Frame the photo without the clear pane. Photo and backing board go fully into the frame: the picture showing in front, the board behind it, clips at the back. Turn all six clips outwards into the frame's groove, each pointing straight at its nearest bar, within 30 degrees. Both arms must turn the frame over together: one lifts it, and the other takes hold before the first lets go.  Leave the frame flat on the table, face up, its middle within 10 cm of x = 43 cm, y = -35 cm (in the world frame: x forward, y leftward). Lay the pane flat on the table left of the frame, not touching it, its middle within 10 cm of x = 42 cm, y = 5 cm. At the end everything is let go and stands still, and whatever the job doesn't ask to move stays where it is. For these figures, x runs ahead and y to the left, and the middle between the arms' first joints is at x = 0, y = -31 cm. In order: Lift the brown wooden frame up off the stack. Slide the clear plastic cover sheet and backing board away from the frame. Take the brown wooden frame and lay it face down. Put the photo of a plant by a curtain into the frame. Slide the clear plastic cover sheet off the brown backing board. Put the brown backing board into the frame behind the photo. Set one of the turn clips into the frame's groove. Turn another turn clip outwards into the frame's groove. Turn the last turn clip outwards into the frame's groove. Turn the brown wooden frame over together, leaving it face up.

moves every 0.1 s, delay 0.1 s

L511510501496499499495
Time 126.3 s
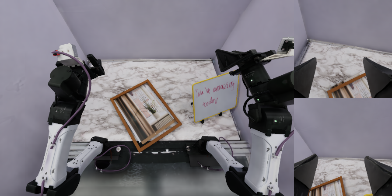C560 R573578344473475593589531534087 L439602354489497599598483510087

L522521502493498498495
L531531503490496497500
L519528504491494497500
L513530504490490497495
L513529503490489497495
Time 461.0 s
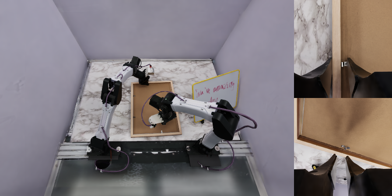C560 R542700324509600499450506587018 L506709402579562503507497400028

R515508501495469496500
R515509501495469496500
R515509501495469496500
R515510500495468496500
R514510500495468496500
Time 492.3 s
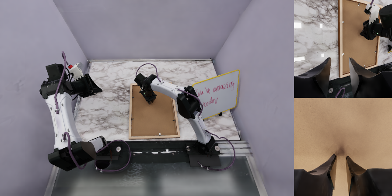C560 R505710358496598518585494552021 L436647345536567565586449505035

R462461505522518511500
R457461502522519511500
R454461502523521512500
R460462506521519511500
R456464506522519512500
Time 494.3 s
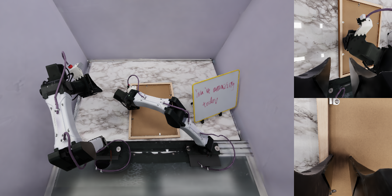C560 R480711350502588548599494508029 L436647345536567565586449505035

R484475507510501507500
R484475507510501506500
R484476507509501506500
R485477506507501507500
R490483505505501505500
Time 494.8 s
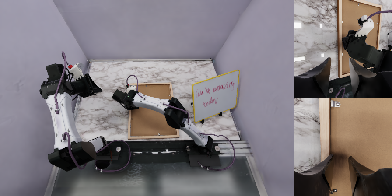C560 R476707351499584554600497507029 L436647345536567565586449505035

R498491503502500502500
R505494503
R506495502
R506495502
R505495501
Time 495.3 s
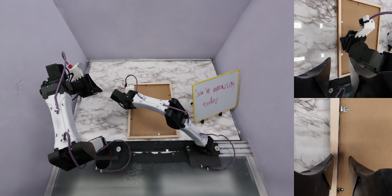C560 R474706352497583556600499506029 L436647345536567565586449505035

R504496500
R504496499
R504496499
R504497499
R504500499
R503504499
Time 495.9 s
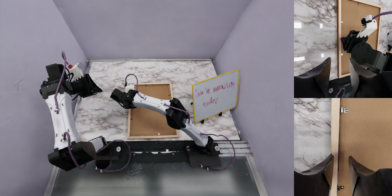C560 R474703352496583556600500507029 L436647345536567565586449505035

R503506499
R502506499
R501505500
R501505500
R501505500
R496507498500502499500
R491510495499504499500
R487513494499505499500
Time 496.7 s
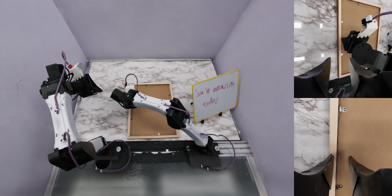C560 R475703351498583555600498507029 L436647345536567565586449505035

R484516495500506499500
R490519493499505498500
R494520491499504497500
R496519492499503498500
R496516495
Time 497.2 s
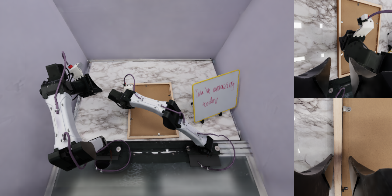C560 R472706351501584555600497503029 L436647345536567565586449505035

R495517496
R494519496
R495521496
R494520496
R494518496
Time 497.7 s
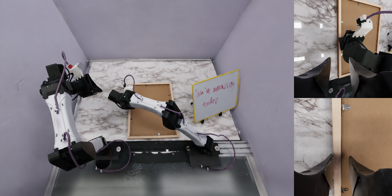C560 R473707351501584555600497502029 L436647345536567565586449505035

R493515497
R493515497
R493515497
R494514497
R496511497
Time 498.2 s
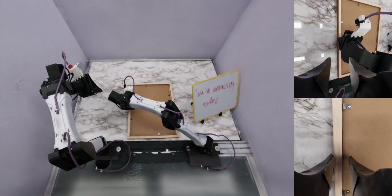C560 R472709351502584555600497501029 L436647345536567565586449505035

R498505498
R498502499
R498502499
R498502499
R498502499
R498502499
R498502499
R498502499
R498502499
R498502499
R498502499
R499502499500499501470
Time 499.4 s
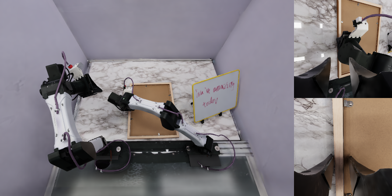C560 R472711351503583556600496501030 L436647345536567565586449505035

R499502499500499501470
R498502499499499501478
R499502498499499501478
R499502498499499501478
R499502498
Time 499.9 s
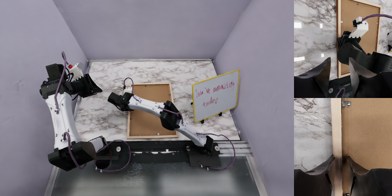C560 R471711351503583556600496501023 L436647345536567565586449505035

R499502499
R499502499
R499502498
R499502498
R499502499
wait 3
R499500499
R499499499
R498498499
R498497499
R498497499
R498497499
R498497499
R498497499
R498497499
R499497499
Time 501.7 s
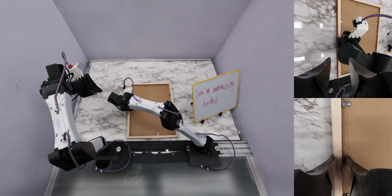C560 R471711351502583556600497501023 L436647345536567565586449505035

R499498499
R500498499
R500498499
R501498499
R501497499
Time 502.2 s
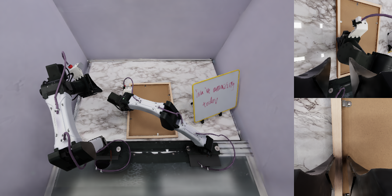C560 R471711351502583556600497501023 L436647345536567565586449505035

R501498499
R501498499
R501498499
R501498499
R500498499500500500514
R500498499500500500507
R499497499500500500507
R502498499
R501497500
R500497500
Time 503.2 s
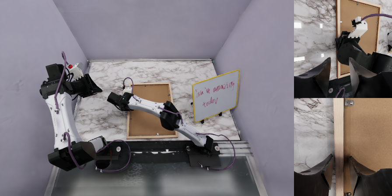C560 R470711350501584555600498502030 L436647345536567565586449505035

R500497501
R500498502
R501497503
R501497503
R501497503
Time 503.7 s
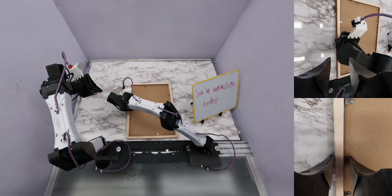C560 R470711350501584554600498502030 L436647345536567565586449505035

R501497503
R501498503
R501498503
R501499503
R501499503
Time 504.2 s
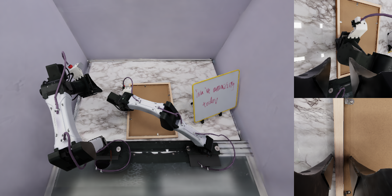C560 R470710350501584554600498502030 L436647345536567565586449505035

R501499503
R500499503
R500499503
R500499503
R500499503
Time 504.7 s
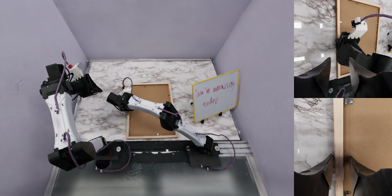C560 R470710350501584555600497502030 L436647345536567565586449505035

R500499503
R500499503501501500470
R500499502501500500470
R499499502500500501478
R501499501500500500478
